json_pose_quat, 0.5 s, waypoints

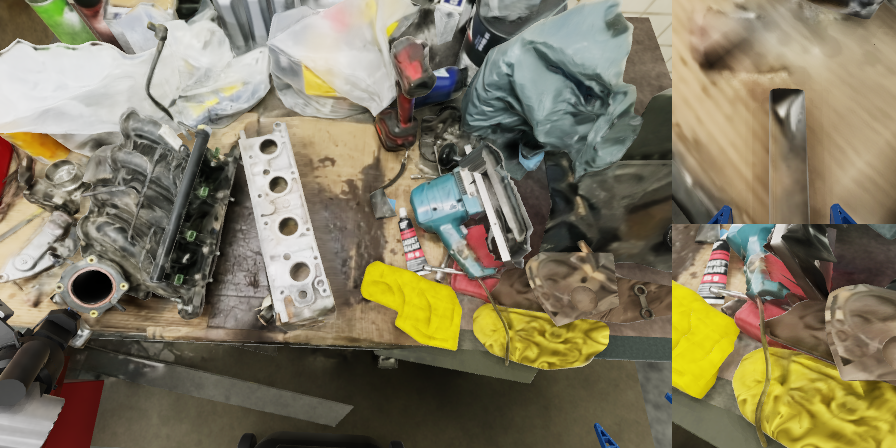R 241 -414 244, 77 30 -57, 37 -93 1, 101. L 340 499 40, 48 44 -76, 77 -63 11, 39. Camera 291 -34 756, 35 2 -94, 5 -100 0
{"right": {"position": [0.241, -0.414, 0.244], "rotation": [0.086, -0.869, -0.169, -0.458], "gripper": 0.101}, "left": {"position": [0.340, 0.499, 0.040], "rotation": [0.098, -0.840, -0.418, -0.332], "gripper": 0.039}}

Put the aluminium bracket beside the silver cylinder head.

{"left": {"position": [0.337, 0.491, 0.040], "rotation": [0.097, -0.840, -0.418, -0.333], "gripper": 0.038}}
